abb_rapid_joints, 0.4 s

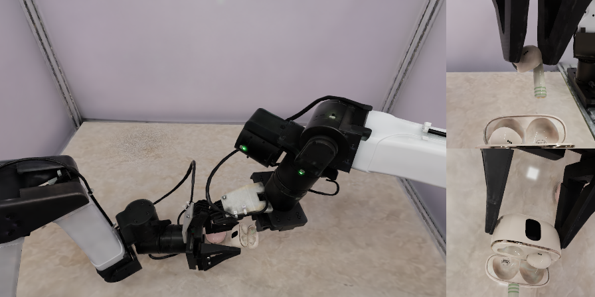R joints 63 98 95 -71 -1 -45, 167 -66 206, 10 27 -96, 94 29 18, 17. L joints -56 116 33 87 32 -2, 171 -18 141, 2 -100 5, -100 -2 1, 53. Camera -146 -6 657, 75 2 -66, 3 -100 0
T_ROB_R: MoveAbsJ [63.2,97.8,94.9,-70.5,-1.5,-45.0], vmax, fine, tool0;
T_ROB_R: g_MoveTo 17.2;
T_ROB_L: MoveAbsJ [-56.1,116.4,33.2,86.5,32.3,-2.1], vmax, fine, tool0;
T_ROB_L: g_MoveTo 53.4;

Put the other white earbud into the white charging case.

T_ROB_R: MoveAbsJ [63.2,98.1,94.6,-71.1,-1.3,-45.5], vmax, fine, tool0;
T_ROB_R: g_MoveTo 12.4;
T_ROB_L: MoveAbsJ [-56.0,116.2,33.3,86.0,32.3,-2.0], vmax, fine, tool0;
T_ROB_L: g_MoveTo 42.8;
